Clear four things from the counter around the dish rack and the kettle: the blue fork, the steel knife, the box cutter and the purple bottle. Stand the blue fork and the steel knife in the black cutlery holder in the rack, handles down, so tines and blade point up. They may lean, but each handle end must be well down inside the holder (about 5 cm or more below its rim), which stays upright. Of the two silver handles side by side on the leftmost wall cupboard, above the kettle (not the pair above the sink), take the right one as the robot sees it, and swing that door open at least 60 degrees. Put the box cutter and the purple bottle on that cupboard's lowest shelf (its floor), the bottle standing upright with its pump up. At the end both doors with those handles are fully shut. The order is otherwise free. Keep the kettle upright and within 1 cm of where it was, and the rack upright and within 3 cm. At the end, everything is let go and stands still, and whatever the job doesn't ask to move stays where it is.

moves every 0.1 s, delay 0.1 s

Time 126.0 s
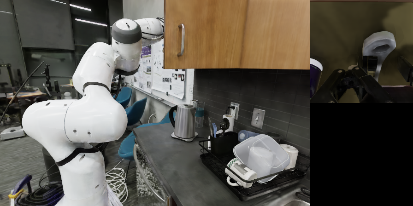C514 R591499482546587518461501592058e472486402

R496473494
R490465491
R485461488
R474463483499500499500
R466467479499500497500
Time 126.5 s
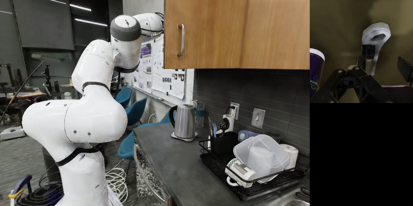C514 R589489481546586523460497592058e469482400

R465476479498501497500
R460483477498501498500
R461486475498500498500
R468489475498500497500
R467488474498500497500
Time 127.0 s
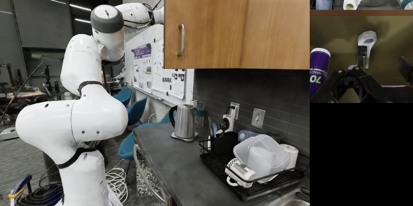C514 R574480477549584524460498591058e454476397

R466487474498501497500
R469487476498501497500
R472487478498501497500
R477489479498501497500
R482491481498501497500
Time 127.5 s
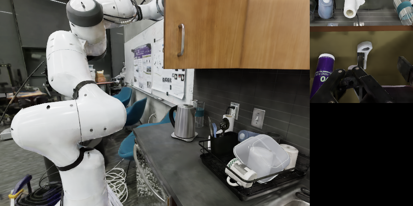C514 R561475472550583525459497591058e440472392

R486492482497501496500
R490493484497501496500
R492494485496501496500
R494494486496502496500
R495494486496502496500
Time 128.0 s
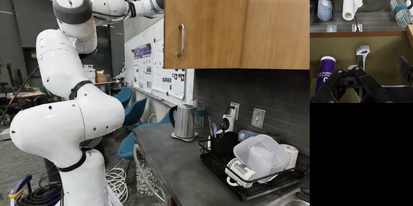C514 R556473469550582527459495591058e434470389

R495493487496502495500
R495493487496502495500
R496494487495502495500
R499495488495503495500
R501496488495503495500
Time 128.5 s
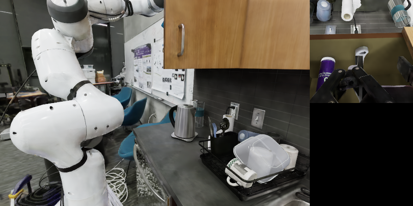C514 R553472468550582529458494590058e431470387

R503497489494503495500
R503497489494503495500
R503497489494503495500
R503497490494503495500
R502497492496503496500
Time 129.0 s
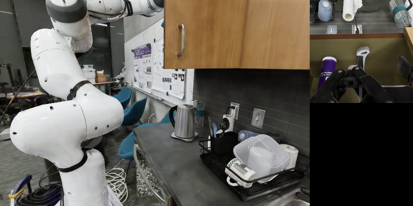C514 R553472467551582527458496591058e430470387

R501498495497502497500
R501499496498502498500
R501500497
R501501498
hold
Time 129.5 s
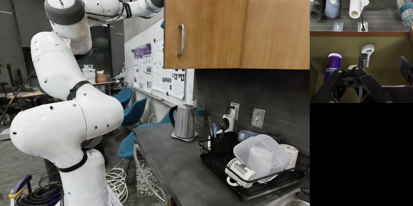C514 R553471466555580523460501592058e429471388

hold
hold
hold
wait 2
R487499494501498501494
R473498487501496501494
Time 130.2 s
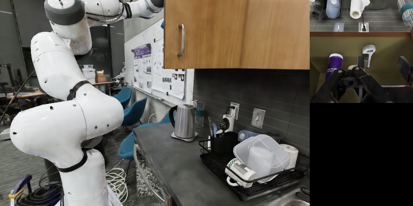C514 R554471465555580523461501592058e427471387

R469498486501496501494
R460499483501495501492
R457501481501494501492
R454502478501494500493
R462504482501495500500
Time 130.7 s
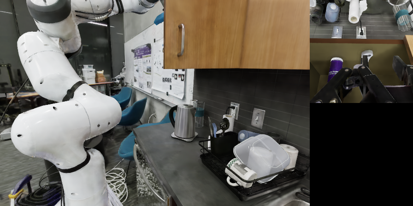C514 R542469458553581526456499590044e419471382

R460504483501495500492
R459505483502494500492
R456505481502493500492
R463506484502494500500
R461506483502494501491
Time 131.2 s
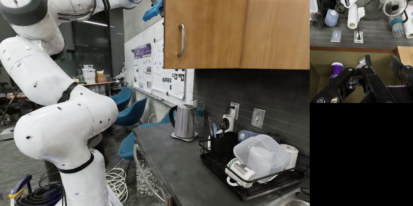C514 R528467451552580529452499588036e407474375

R459507483502494501492
R456507481502493501493
R463507485502494501500
R461507485502494500492
R460507484502493500492
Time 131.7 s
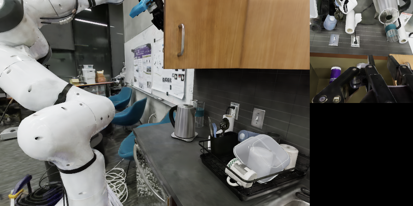C514 R514466444550580532448499585027e396479368

R456507482503493501493
R463507486503493501500
R463507484503493501492
R463507482503492501492
R461507478503491501492
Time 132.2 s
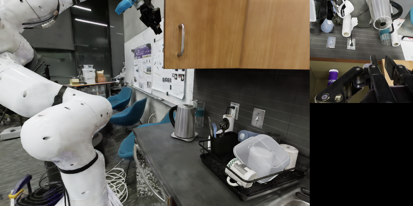C514 R501465436549579536443497582012e388484361

R467507483502492501500
R470506478503491500493
R473506474503489500493
R474506467503488500494
R479507474503490500500
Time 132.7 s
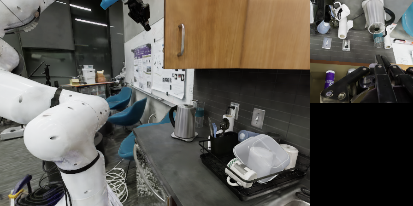C514 R490463425546578542436496577005e382490353

R485506471503489500500
R492506467503488499500
R497505461503486498490
R499506468502489499496
R504506468502489499496
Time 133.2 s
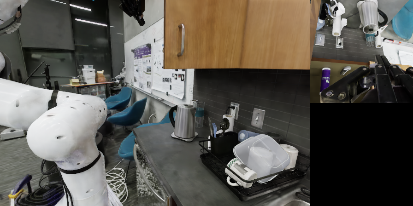C514 R487460411542574553427493568000e379493344

R509507467502489498500
R514506463502488497500
R513507470501490498500
R515506471501489498500
R518505471501489498500
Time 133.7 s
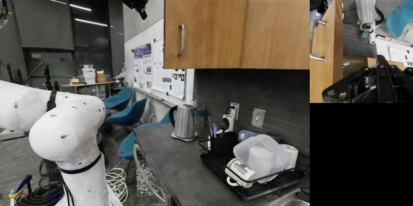C514 R490459397538569561419493559000e379493337

R522503468501488498500
R521503475501490499500
R524502476501489499500
R527502476501488498500
R531501473501487497500
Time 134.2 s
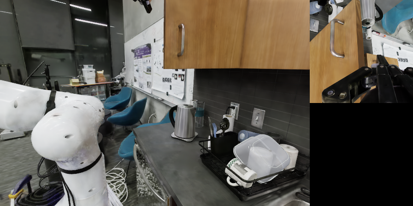C514 R496458383535564568413495549000e381491330

R528502480500489499500
R536501492500489498500
R544500502500489498500
R548498508500490497500
R550497519500491498500
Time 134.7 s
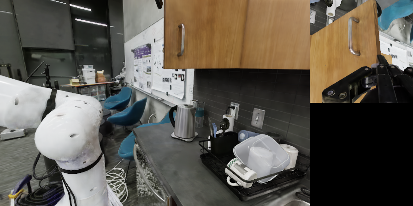C514 R506458375530559575408498539000e387485324

R550497530501492498500
R543496535501493498500
R530496542501494499500
R518496547500495500500
R505495554500497500500
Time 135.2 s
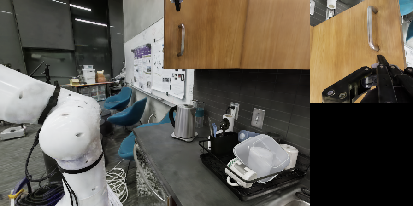C514 R518458382527557577406500534000e394478322

R498495558500500500500
R495497561500504500500
R494500561500507501500
R494503556500507502500
R495506555501509502500
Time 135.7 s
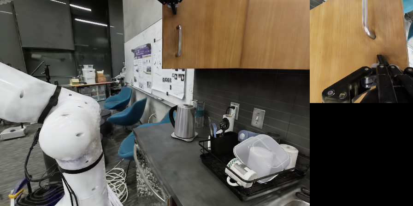C514 R516456400531558576407502536000e394476326

R496507554501509502500
R497507550501509501500
R499507551501510501500
R501507552502510501500
R503507549502509501500
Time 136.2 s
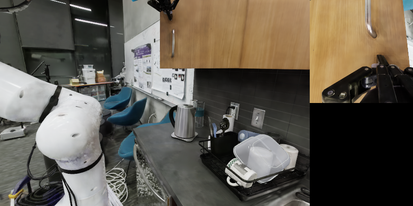C514 R515455417539558572411502546000e392477334

R505507550501509502500
R508506552501509502500
R510504550501509502500
R514502553501509502500
R518501556502508502500
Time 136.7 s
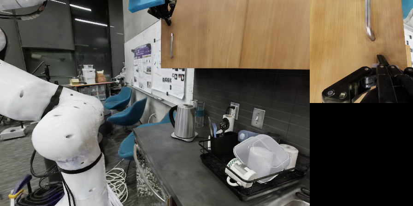C514 R515457432548557566418503557000e391478343

R520500554502507503500
R523500556502507503500
R526500556502507504500
R526499554502506504500
R529499554502506503500
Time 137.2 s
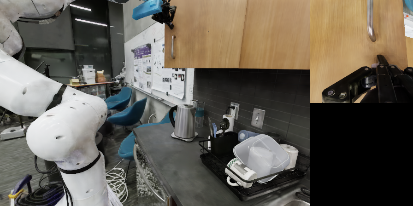C514 R521458447556557560425503566000e394476354

R531499554502507503500
R530499550502506503500
R532499549502507503500
R534499548502507503500
R533498544502507503500
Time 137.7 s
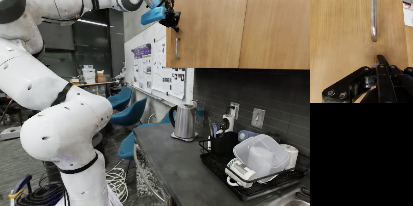C514 R531458462562557555432502574000e402474367

R536498544501507503500
R538497543501507502500
R536496540502506502500
R537495539502506502500
R534494535503505502500
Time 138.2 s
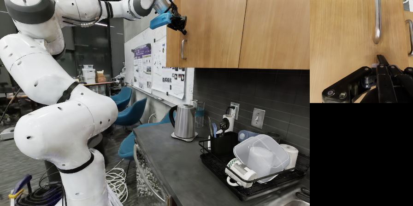C514 R543459473567557547441503581000e412473379

R528493531503504502500
R525493527503503502500
R520492523503503502500
R517492521503502502500
R512493518503501503500
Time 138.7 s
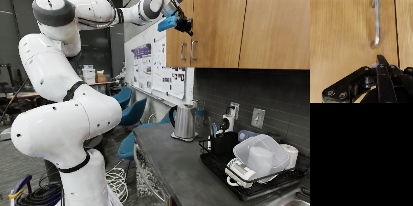C514 R553459480571557542447503585000e421473387

R509493516503500503500
R508494514503500503500
R507494513502500503500
R505494511502500503500
R505494511502500503500
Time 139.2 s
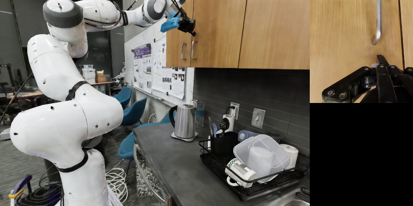C514 R557459483572556540449503586000e425474390

R506494511503500503500
R504495510503500503500
R502495509502499503500
R499494508502499503500
R499494508503498503500
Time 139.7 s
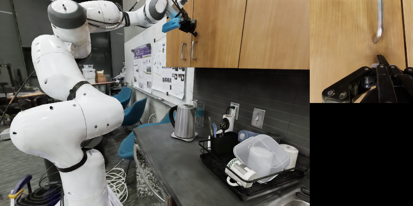C514 R558459484573557539451503587000e427474391

R499494508503498503500
R499494508503498503500
R500495507502498503500
R500496505502499502500
R501497503
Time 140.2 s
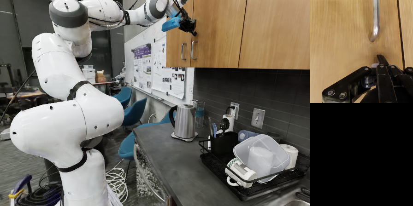C514 R558458485570558541450501586000e429473391

R502498502
R502498502
R502498502
R502498501
R502499501
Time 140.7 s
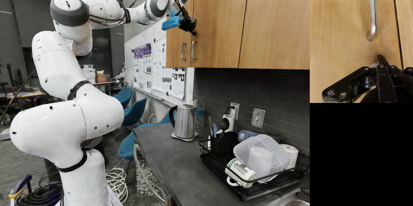C514 R558458486570559542449499586000e430472390

R503499500
R503499500
R503499500
R503499500
R503499500
R503499500
R489498495500500498514
R476497489
R463496483500500498539
R455498476500501499527
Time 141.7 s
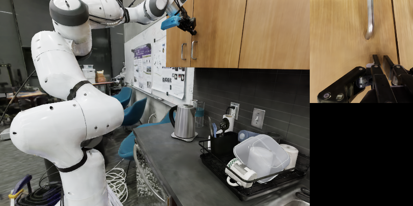C514 R554456486569558543448499585016e428472388

R454501473499502499525
R466505475498503498512
R471506475497504498532
R475507475497504498531
R476507475497504498532
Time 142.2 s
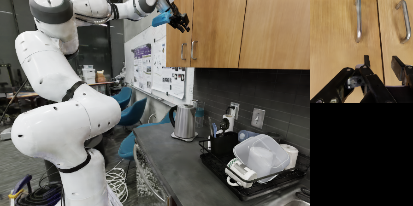C514 R543454482568558545446498584050e419472383

R477506476498504498522
R479505478498504498511
R481505479499503499517
R482505480499503499517
R483505480499503499517
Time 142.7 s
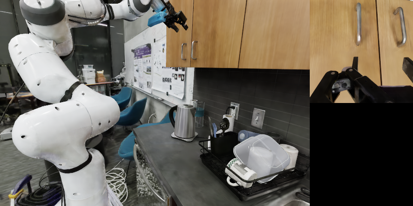C514 R538454480569558544447499585082e414473382

R482505480499503499507
R482505480499503499500
R484505481499503499500
R486505482499503499500
R489506483500503499500
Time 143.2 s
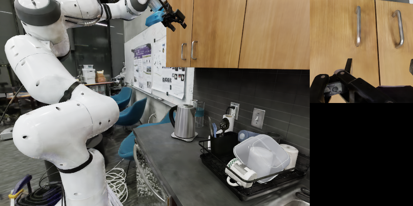C514 R535453479569558544447500585089e412474381

R490506484500503499500
R490505484500503499500
R490504485
R490505487
R492506491
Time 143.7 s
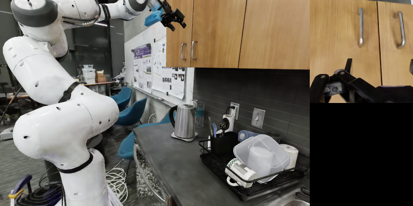C514 R534453476570557542448500586089e410475381

R495506496
R499504499
R502502501
R503500502
R504498502
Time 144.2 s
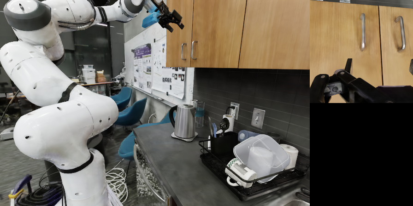C514 R532455474571557541450500587089e406477380

R504498502
R503498502
R502498503
R501498504
R500498504
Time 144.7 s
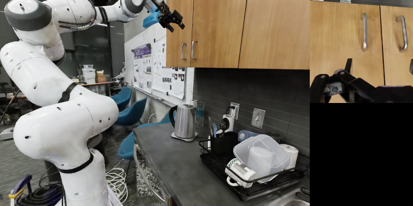C514 R533455474571557541450500587089e406477381

R500498504
R500498504
R500499503
R500500503
R500501502
hold
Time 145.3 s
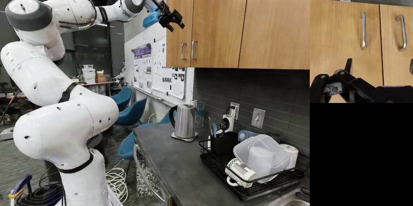C514 R533455475571557541450501586089e407477381

hold
hold
hold
hold
hold
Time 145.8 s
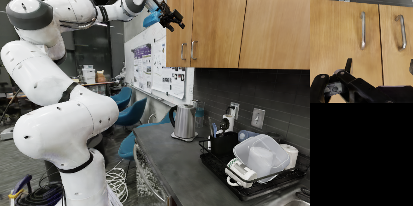C514 R533455475571557542449500586089e407477381

hold
hold
hold
hold
hold
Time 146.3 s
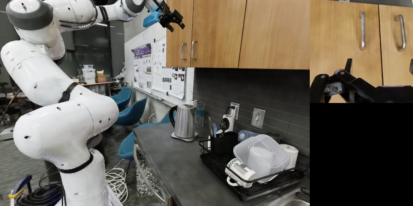C514 R533455475571557542449500586089e407477381

hold
hold
hold
hold
hold
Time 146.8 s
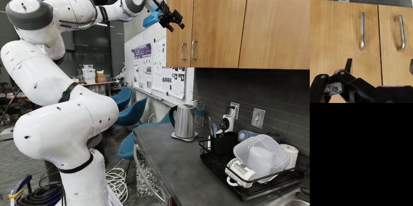C514 R533455475571557542449500586089e407477381

hold
hold
hold
hold
hold
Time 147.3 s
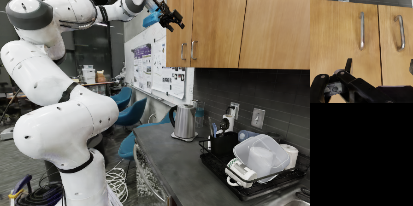C514 R533455475571557542449500586089e407477381

done
